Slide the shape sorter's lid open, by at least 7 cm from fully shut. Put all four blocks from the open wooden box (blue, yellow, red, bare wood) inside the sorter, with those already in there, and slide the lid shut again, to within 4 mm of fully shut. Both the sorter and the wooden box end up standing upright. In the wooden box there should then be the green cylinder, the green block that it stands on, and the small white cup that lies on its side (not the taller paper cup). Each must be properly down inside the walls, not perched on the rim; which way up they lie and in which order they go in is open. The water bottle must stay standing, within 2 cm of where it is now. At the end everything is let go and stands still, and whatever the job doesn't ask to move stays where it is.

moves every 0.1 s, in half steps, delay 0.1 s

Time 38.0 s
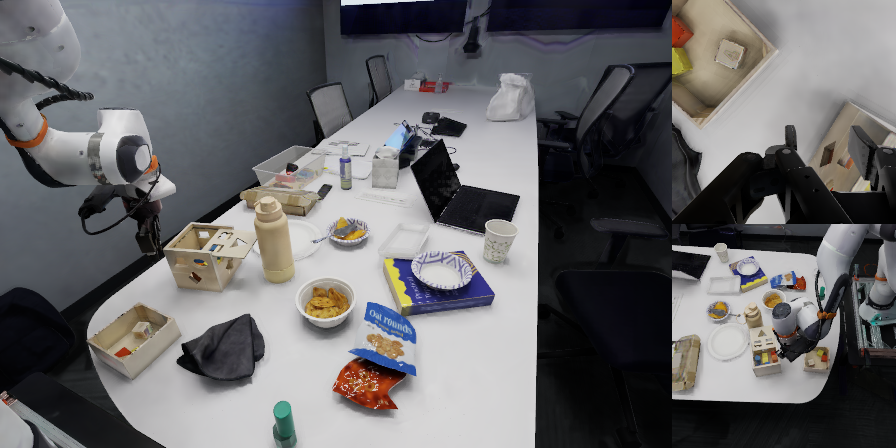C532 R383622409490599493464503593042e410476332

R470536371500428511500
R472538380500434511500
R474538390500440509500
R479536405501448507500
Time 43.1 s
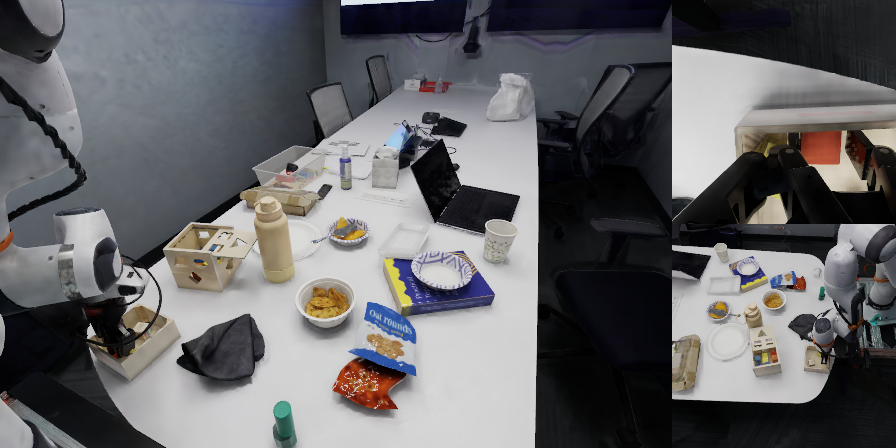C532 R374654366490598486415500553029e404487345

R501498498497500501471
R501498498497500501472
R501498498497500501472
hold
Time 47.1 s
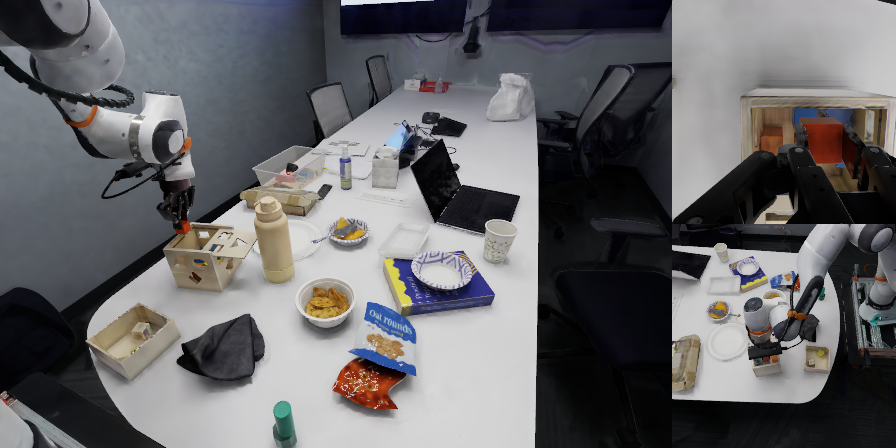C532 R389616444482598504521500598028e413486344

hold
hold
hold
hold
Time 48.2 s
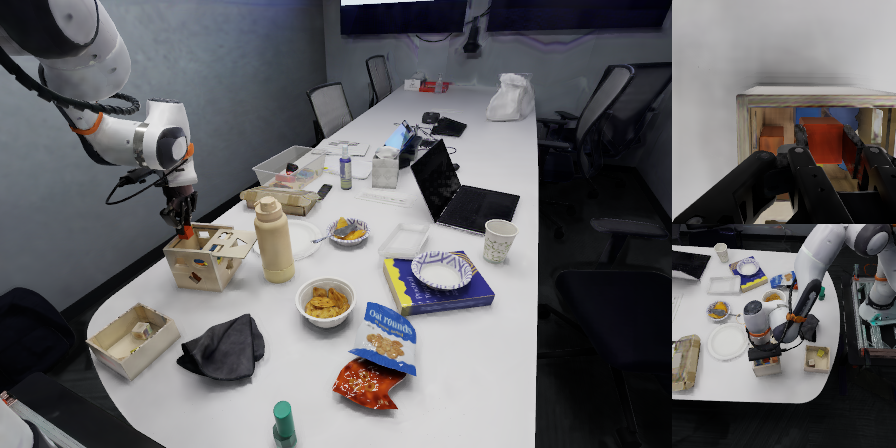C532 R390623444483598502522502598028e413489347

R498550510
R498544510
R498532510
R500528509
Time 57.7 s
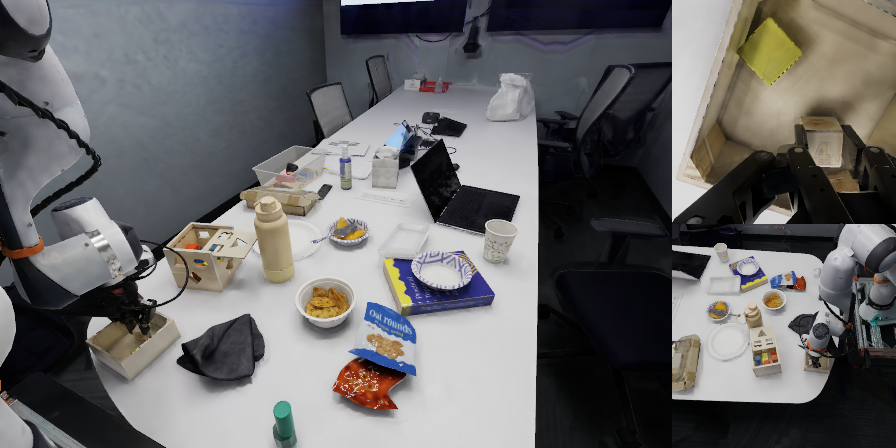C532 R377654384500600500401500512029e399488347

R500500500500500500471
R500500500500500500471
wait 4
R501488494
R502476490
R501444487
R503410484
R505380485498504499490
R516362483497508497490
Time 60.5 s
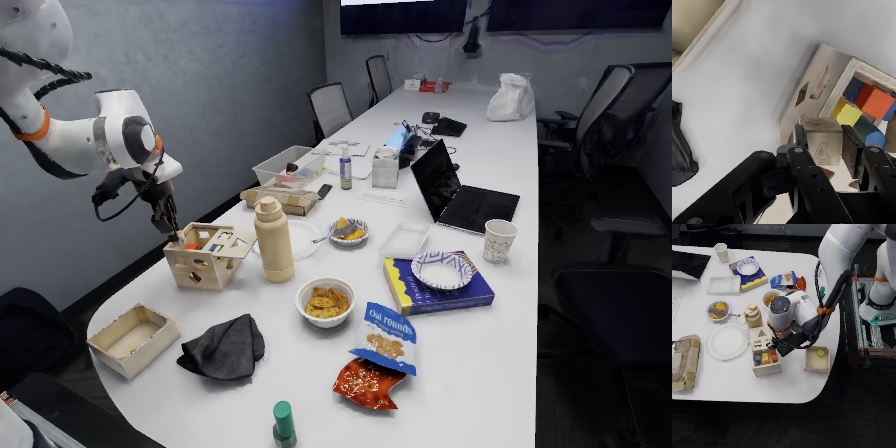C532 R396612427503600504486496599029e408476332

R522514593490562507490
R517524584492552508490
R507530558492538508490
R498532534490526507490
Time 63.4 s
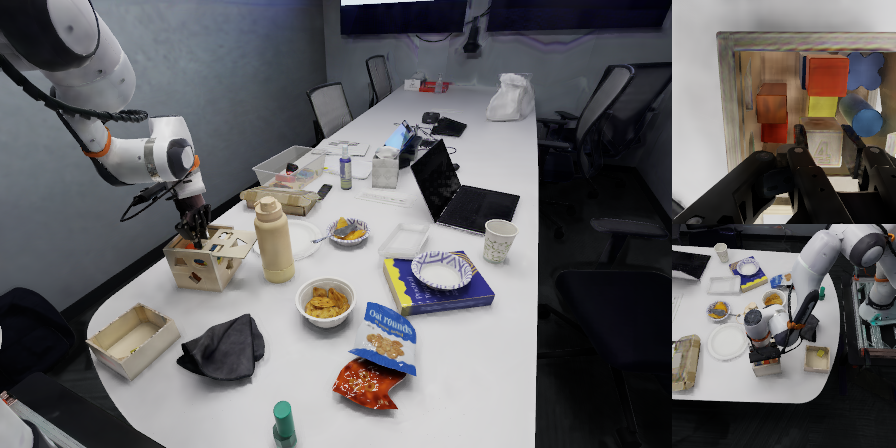C532 R401632441499600497522503598029e409493351

R502536516508498497490
R502534514506498496490
R502532514506498496490
R502532514506498496490
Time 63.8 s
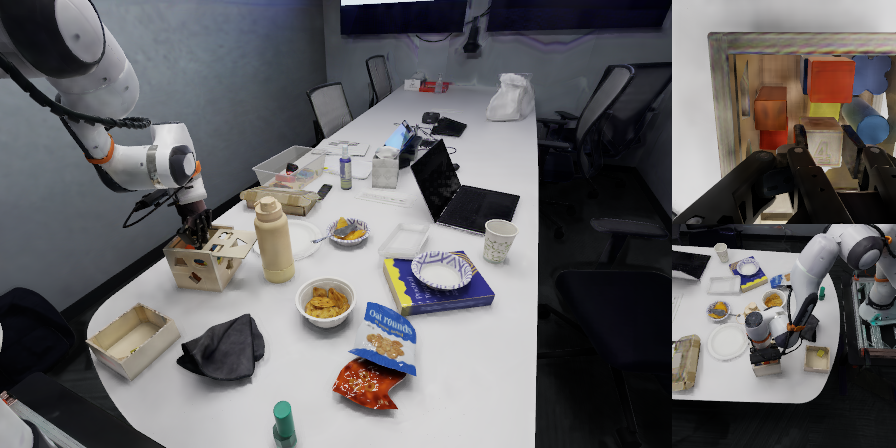C532 R401635441499600497522503598029e409495352

R502532514506498496490
R503528512506498496490
R502524514508498497490
R504518515508498497490
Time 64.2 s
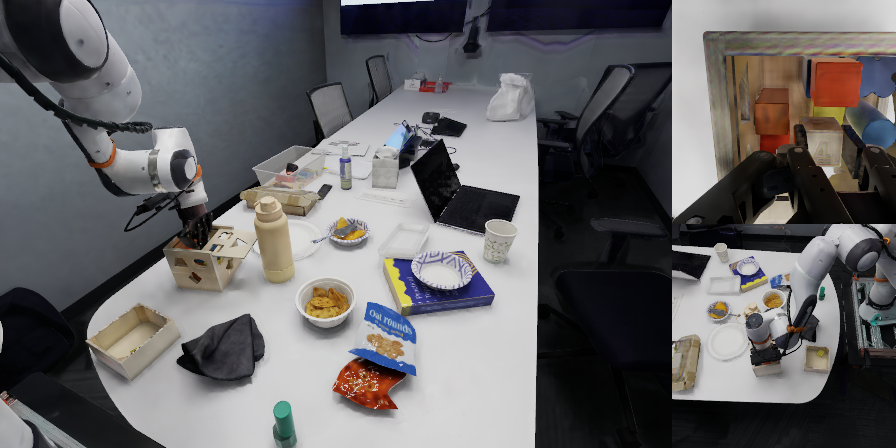C532 R401637441499600497522503598029e409496353

R502516514506498496490
R502514514506498496490
R502514514506498496490
R503512512506498496490
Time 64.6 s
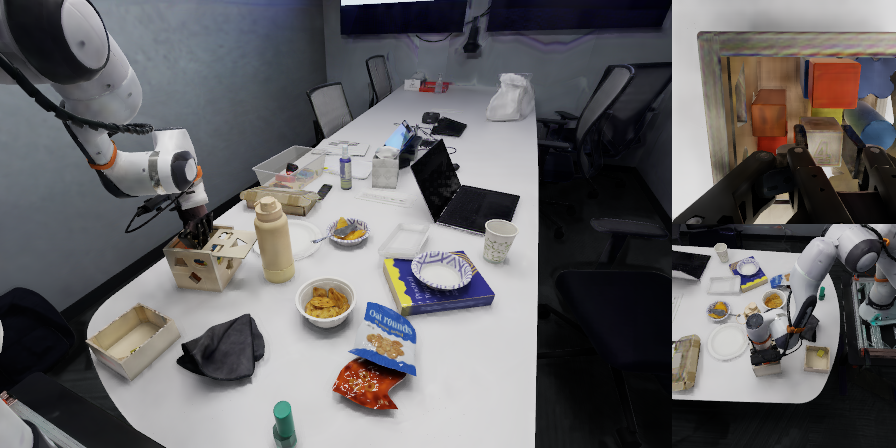C532 R401638442499600499521501598029e409497354

R503510508
R503506503
hold
hold
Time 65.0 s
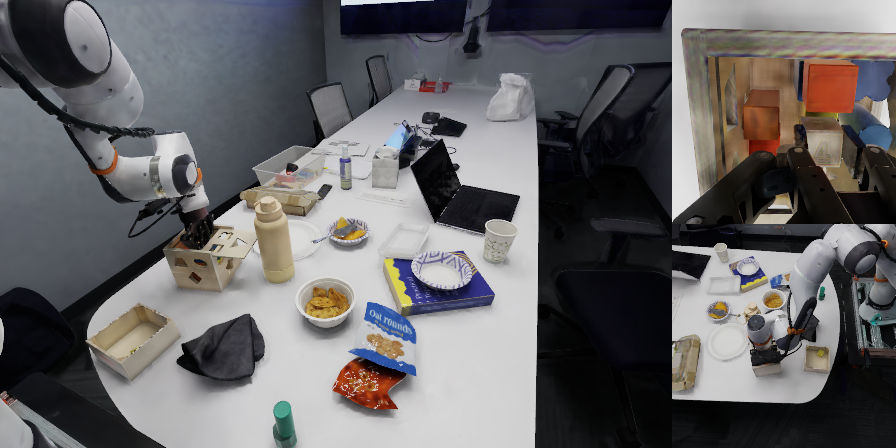C532 R401640443500600500520500598029e408498354

hold
hold
hold
hold
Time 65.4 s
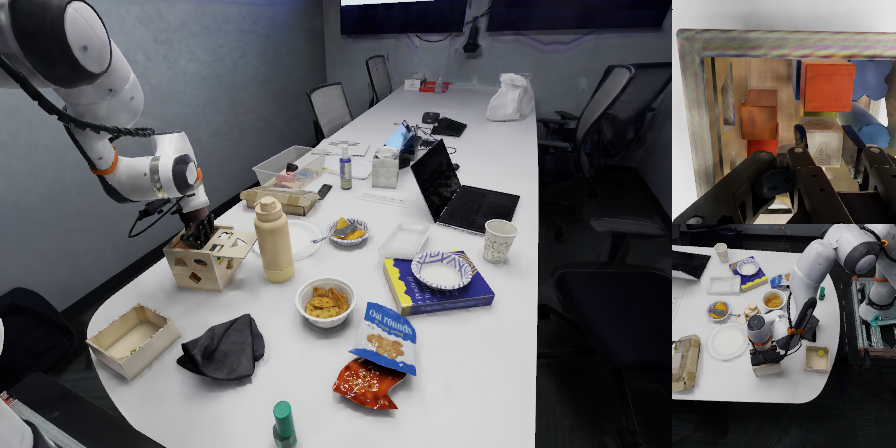C532 R401640443501600500521500598029e408498354

hold
hold
R499498497500500500514
R499498497500500500507
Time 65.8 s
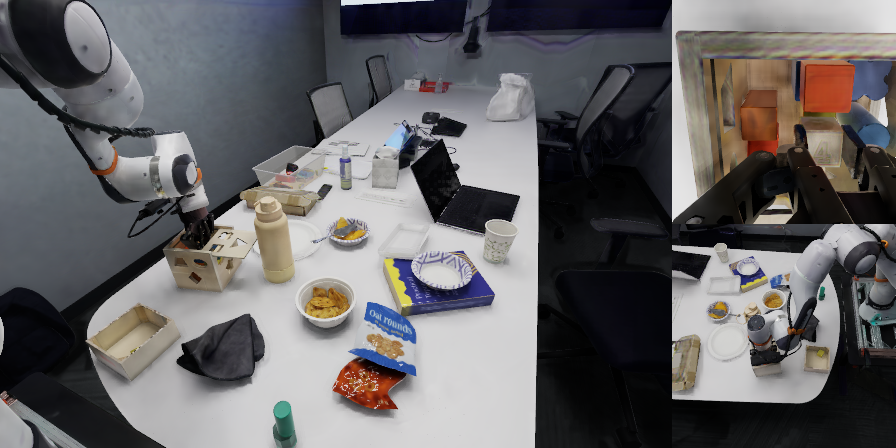C532 R401640443501600500521500598029e408498354

R499498497500500500507
hold
hold
hold
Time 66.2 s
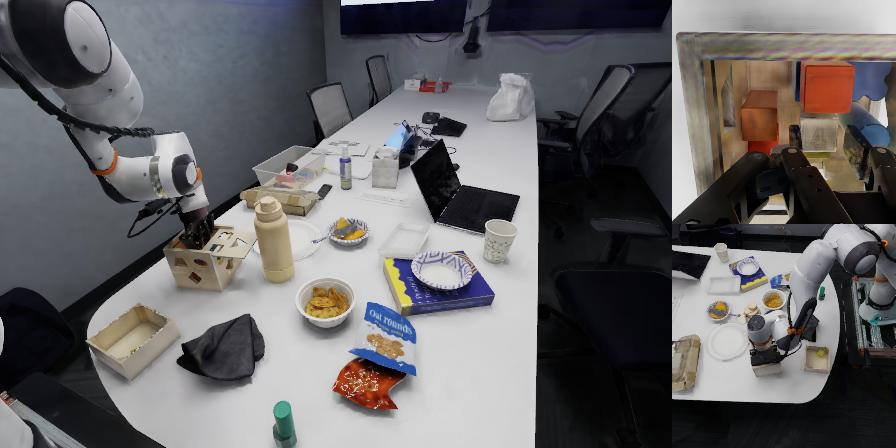C532 R401640443501600500521500598036e408497354

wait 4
R500484496
R499472493
R497438492
R497408488
R497390483496494500500
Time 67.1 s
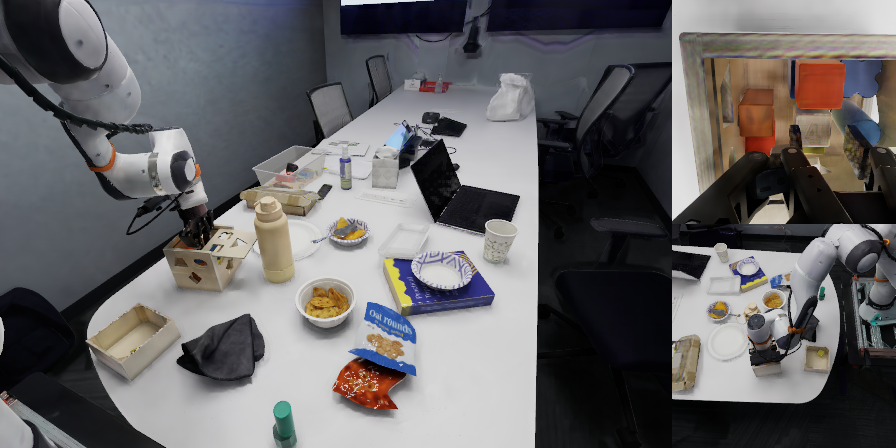C532 R401632444501600503521497598036e408493351

R495382476493490501500
R488400462492478503500
R483420449491466505500
R478450427490452507510
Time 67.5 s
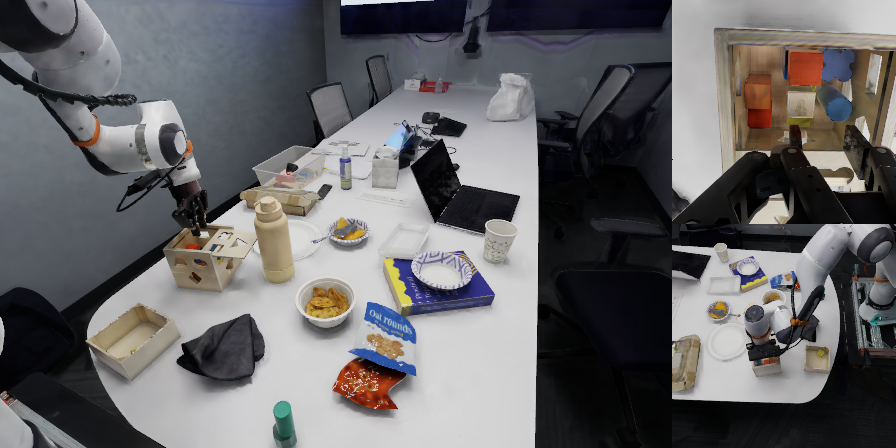C532 R400618442503600502512498599037e408486344

R477468413488444508510
R476484402488434508507
R476490397488426508500
R475496399488422508500
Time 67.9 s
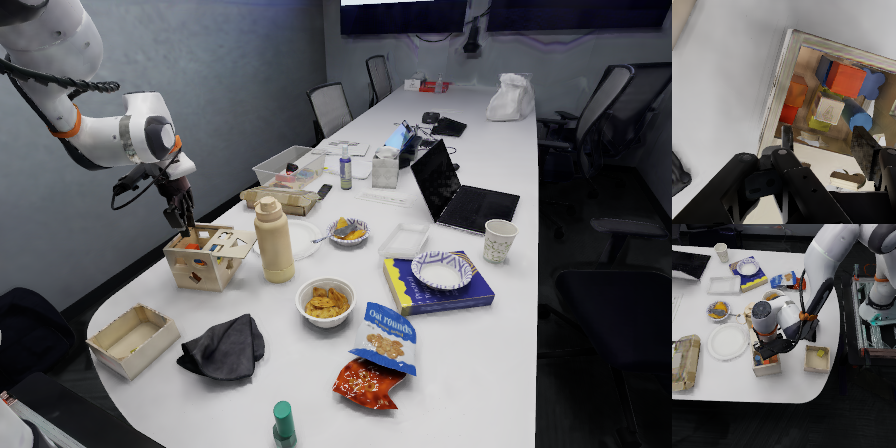C532 R397616432501600498485502599046e408481339

R477500404490420509500
R480504412492420508500
R481506419492418508500
R483510425495418506500
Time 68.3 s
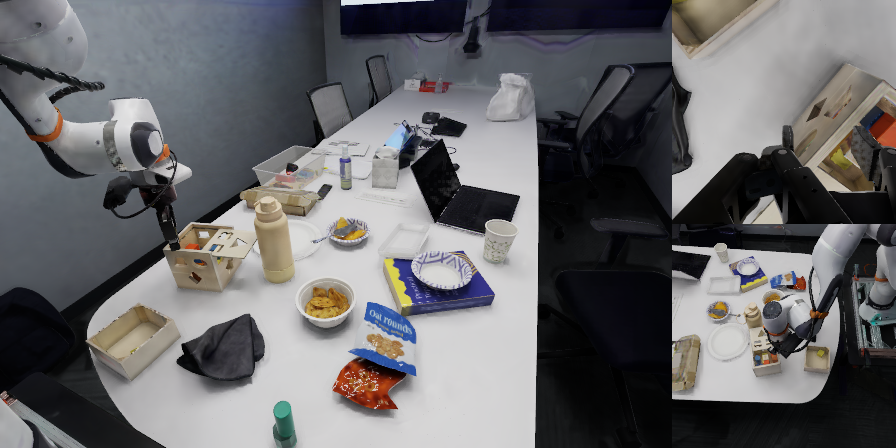C532 R393618417500600492445507583046e408477334

R483510429495418506500
R484512434497418507500
R483514435496418509500
R485516436496418509500
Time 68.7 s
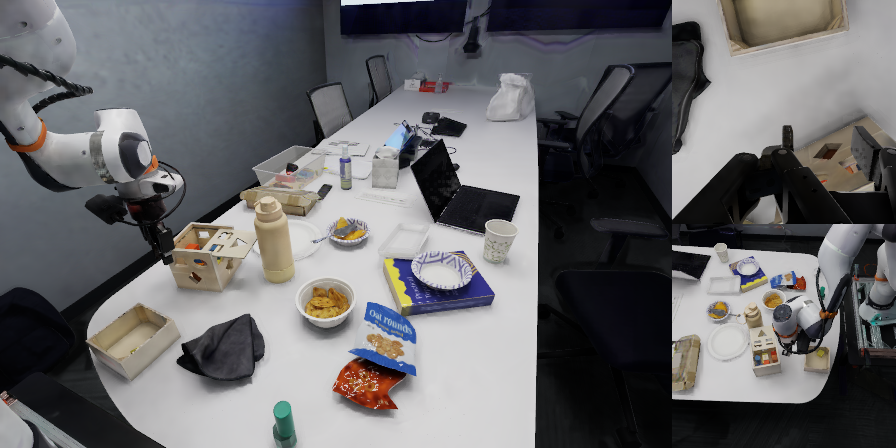C532 R390622406501599488417508555046e408475331

R486516439497418507500
R485516441497418507500
R485516441497420507500
R485518445497424507500
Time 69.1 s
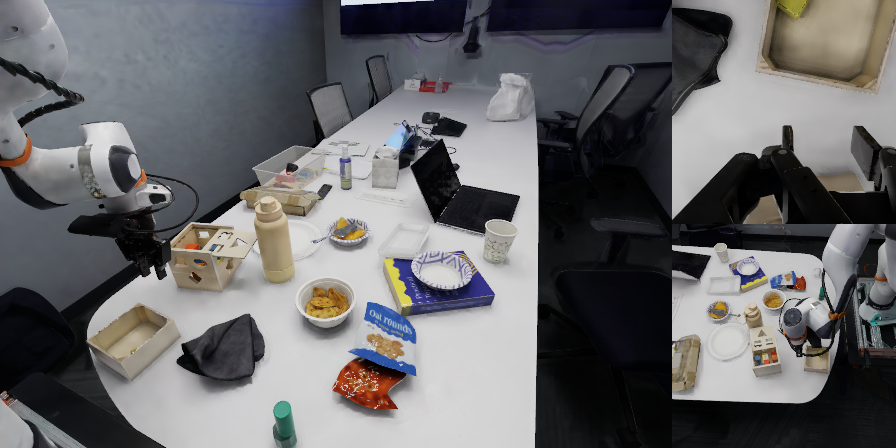C532 R388626396504599486402507519046e408475331

R488518449497428507500
R488518453497432507500
R487518455499436508500
R487518459499440506500
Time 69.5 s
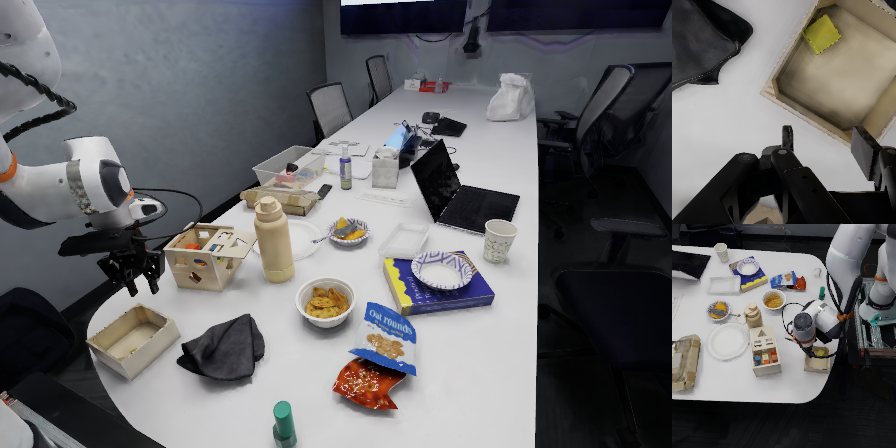C532 R386630388506599485401505490046e408474330

R487520459499444506500
R488522464498448505500
R485526465497450507500
R482532468497452507500
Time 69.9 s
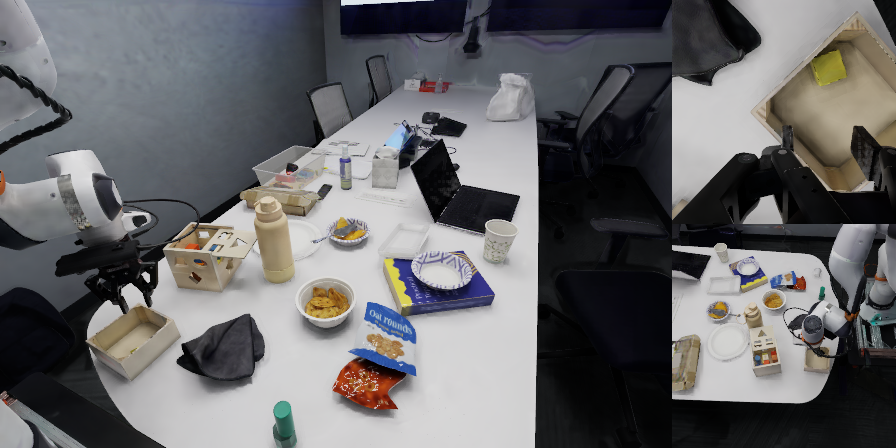C532 R386633381509598485406504466046e408475331

R478540466499454508500
R480552476499460508500
R485564485498466505500
R492570494498476505500
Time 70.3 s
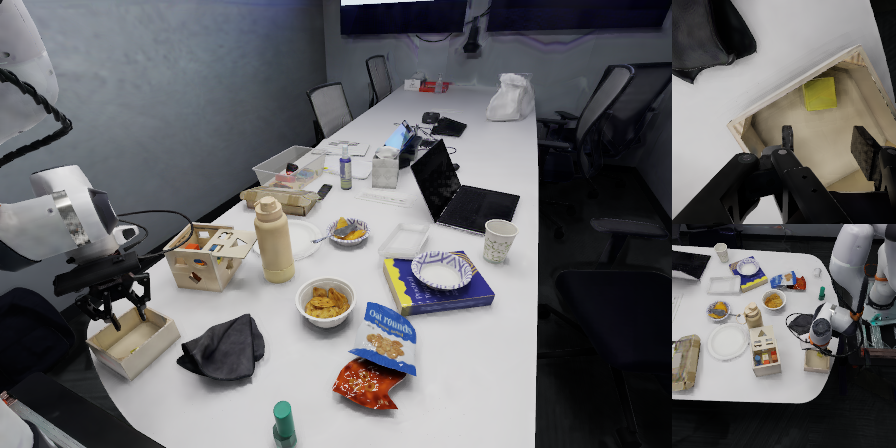C532 R384639374511598486415502448046e407477334

R493576501499486506500
R494562504500494504500
R496548505
R496530505
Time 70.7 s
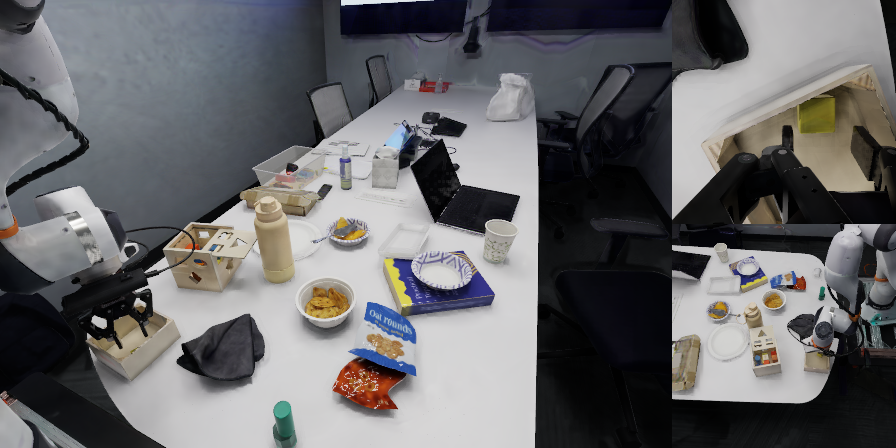C532 R384648370510598485418500443046e407481340

R497518507
R497510512
R496506514
R496506514
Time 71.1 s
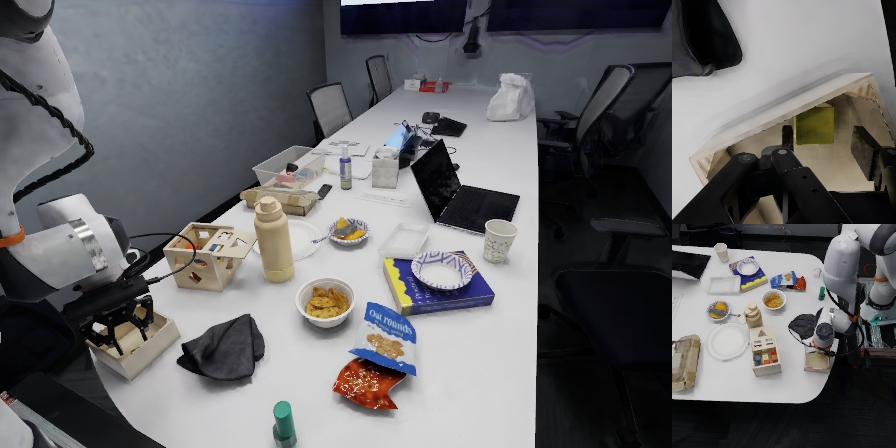C532 R384649370510598485418500443046e406483341

R496506514
R496506514
R496506514
R497506512
R497506512
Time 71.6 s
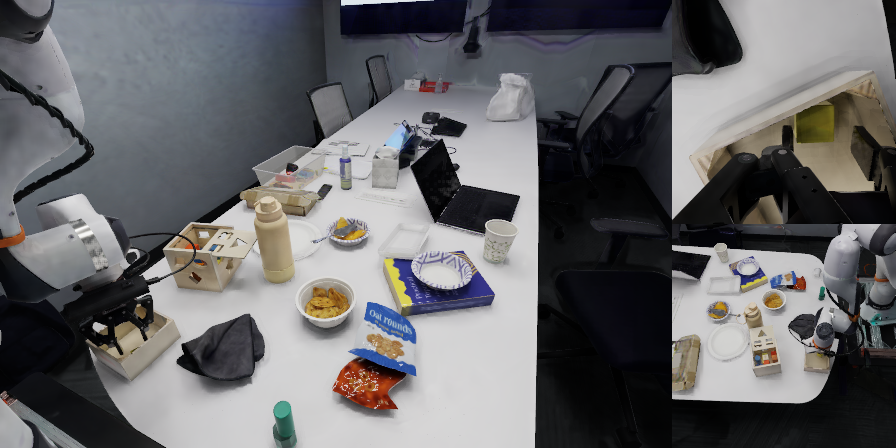C532 R384649370510599486418500443046e406483342

R498504510
R499504506
R498502504
hold
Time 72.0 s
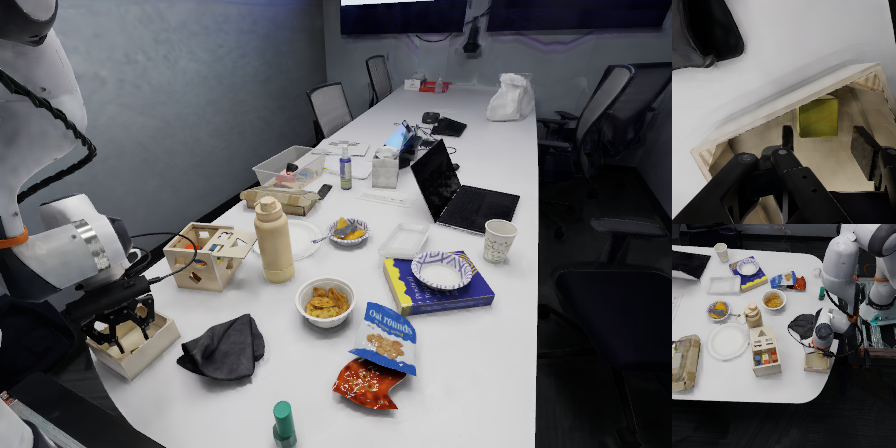C532 R383650371510599486418500443046e406484342

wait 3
R503504499
R503510499500496500500
R504518495
R506524492
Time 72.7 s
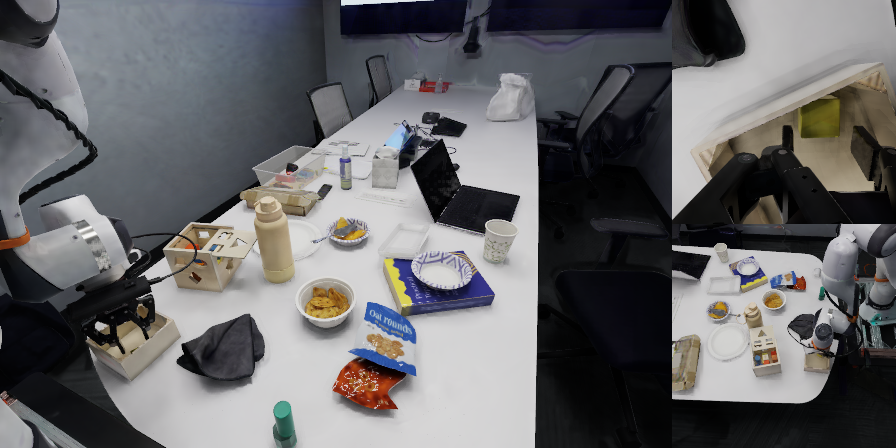C532 R384651371510599486419500442046e406485343

R506522492
R504520491
R502512495
R501506498
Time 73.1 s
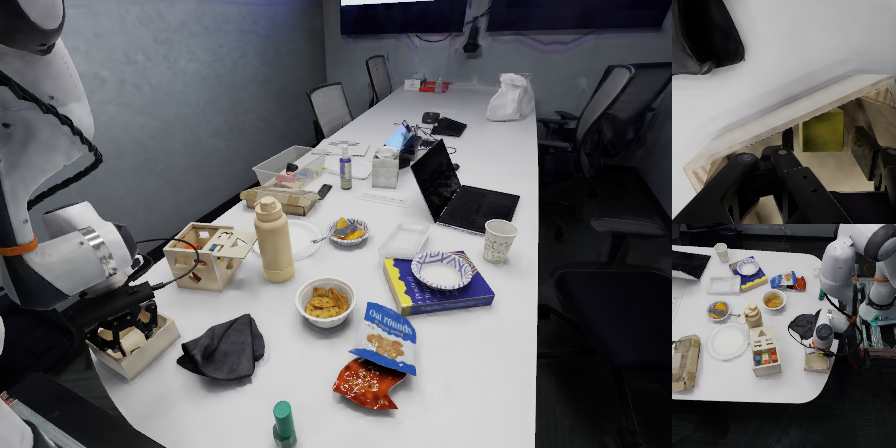C532 R385654370510599486419500441046e405486345

hold
hold
hold
hold
R500500500500500500460
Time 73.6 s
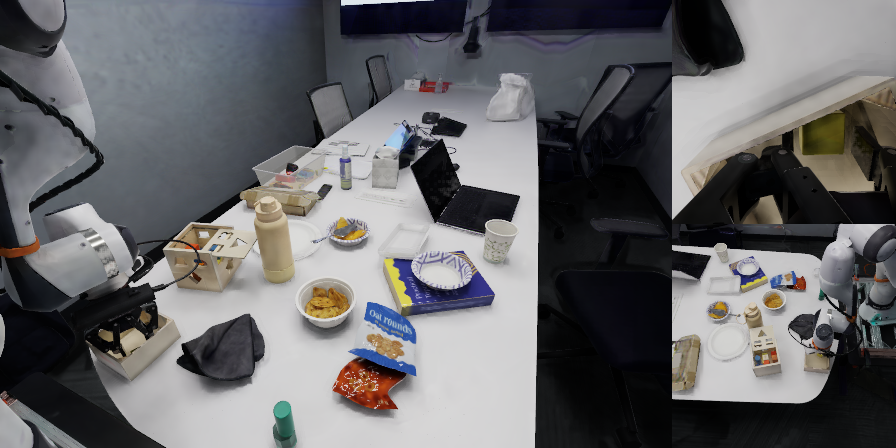C532 R385654370510599486419500441046e405487345

R500500500500500500460
R500500500500500500460
R500500500500500500467
R500500500500500500471
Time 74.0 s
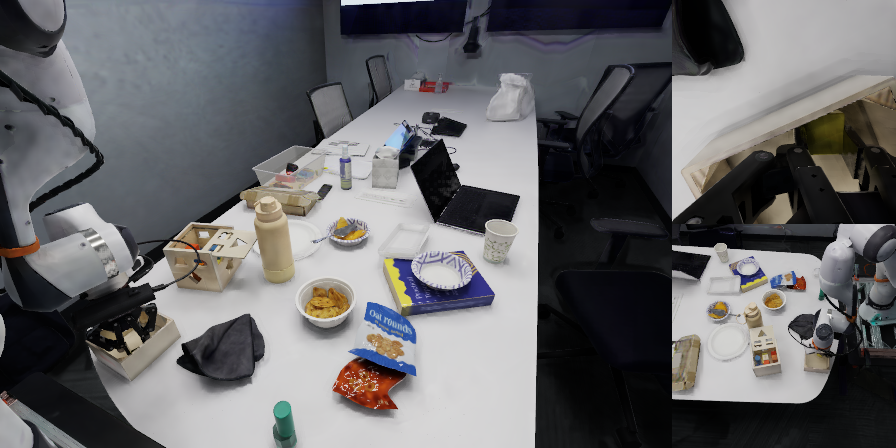C532 R385654370510599486419500441029e405486345

R500500500500500500471
R500500500500500500471
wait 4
R492492503
R484484506
R477460512
R470436513
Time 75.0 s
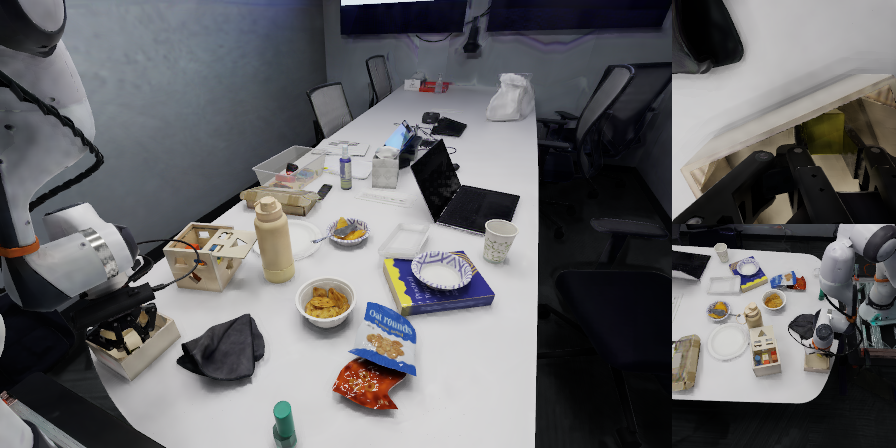C532 R382653371509599487419500442029e405485343

R482402507
R500374500497502497490
R518370499495512496490
R531376499496524494490
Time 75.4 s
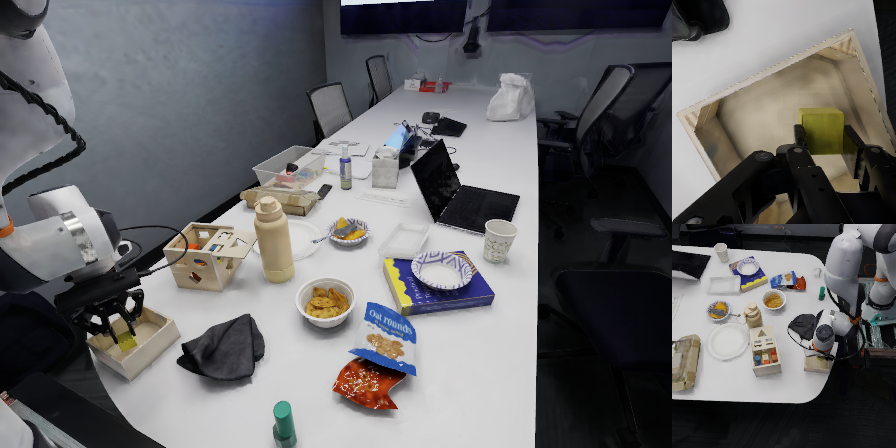C532 R377642375507599487416499445029e406480337

R542390510496540494490
R543402521495552496490
R542416534495560498490
R537428545494564499490
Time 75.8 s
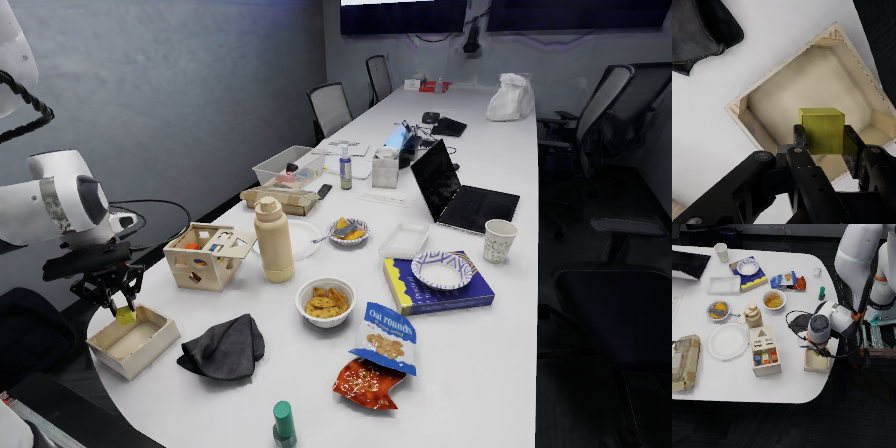C532 R383627382504599487404500472029e407472326

R530440551494570499490
R523448552493574501490
R521456551493576501490
R521460551492576503490
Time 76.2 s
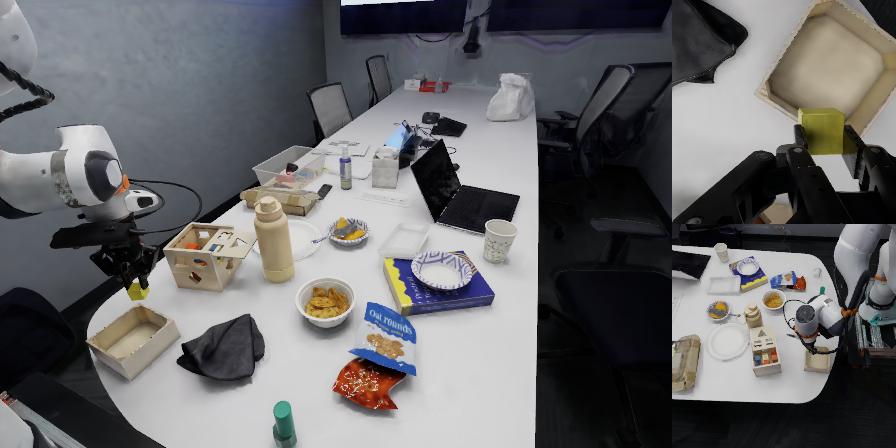C532 R387621392499599487400500509029e407471323

R519466550492576503490
R517470551491576505490
R514476552491576505490
R511480553490576507490
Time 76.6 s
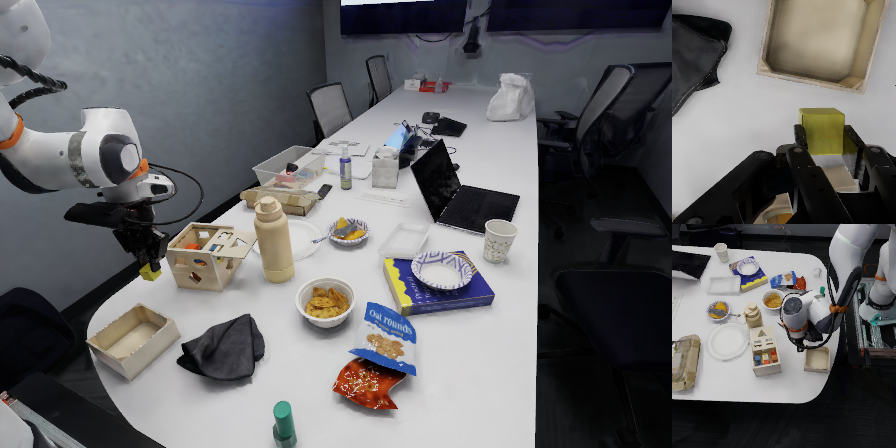C532 R390616401495599489409500542029e409471324

R511484555490576507490
R508486556490578507490
R507486558490578509490
R504488559491576509490
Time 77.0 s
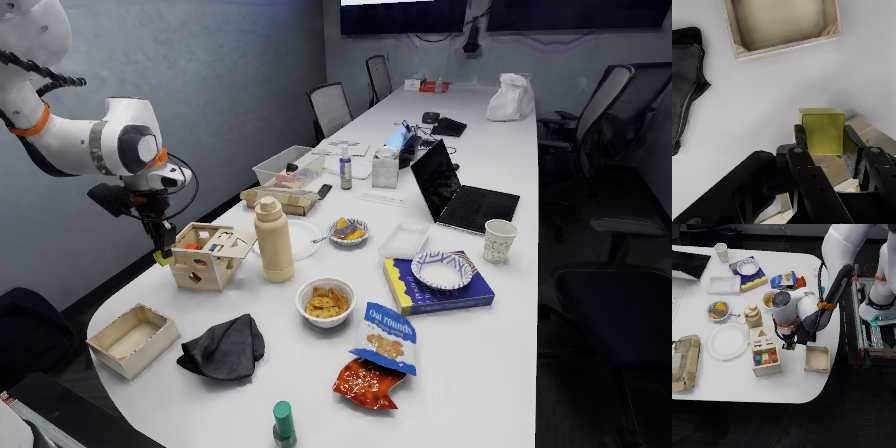C532 R394614411491599493433499574029e411473327

R504488561491576509490
R505490563491576509490
R507492569492576508490
R508496571492576508490
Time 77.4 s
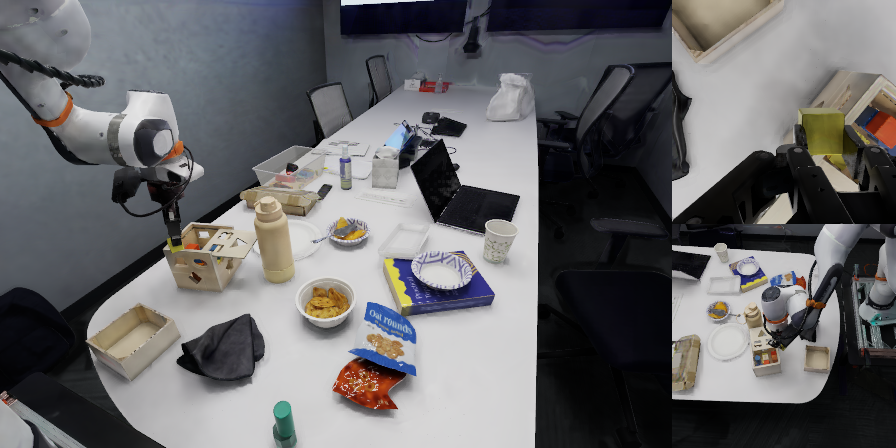C532 R398612424487599498471498596029e412476332

R509500578493574510490
R509504583493572510490
R508514580493562510490
R506522575494554508490
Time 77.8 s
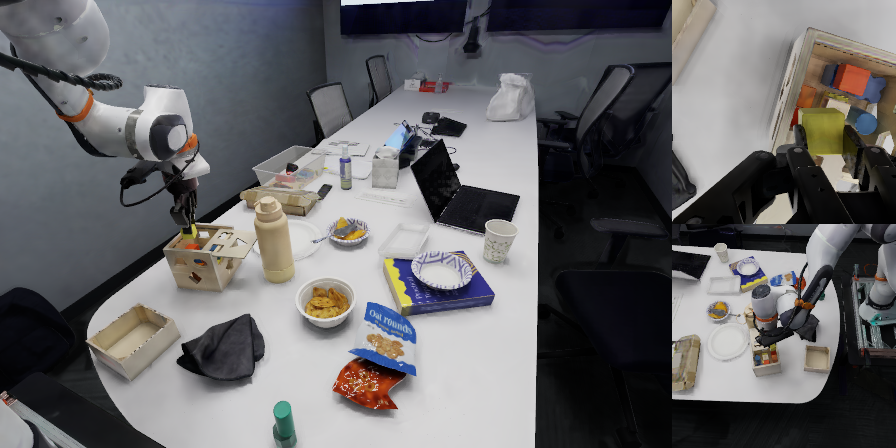C532 R402612435487599503502497600029e412479336

R498528554494540508490
R491530535496528509490
R486522518496516509490
R485512509496510509490
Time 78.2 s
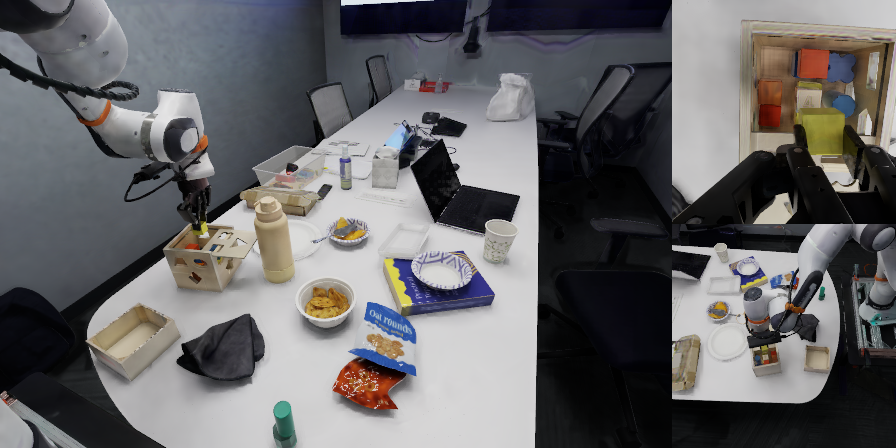C532 R404616441487599504518498598029e413484341

R485502504499506508490
R486498502499504508490
R485498500499504508490
R485498500497504507490
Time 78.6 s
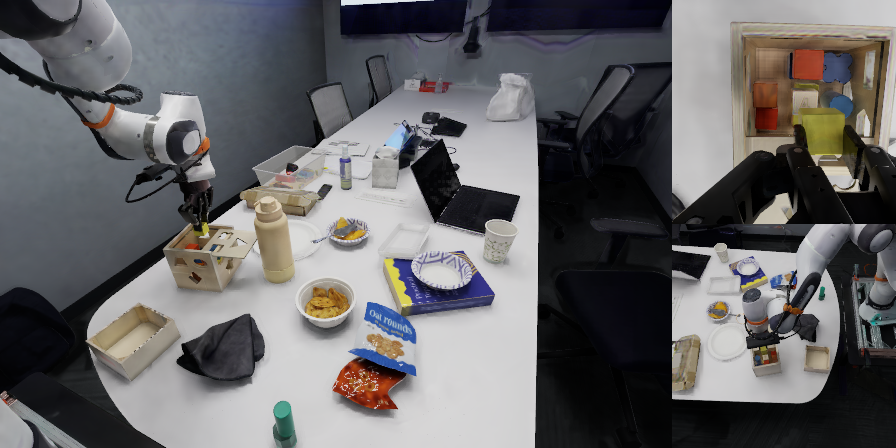C532 R403616442486599504521499598029e413485343

R487500499498502505490
R491500496
R495500496
R500500496
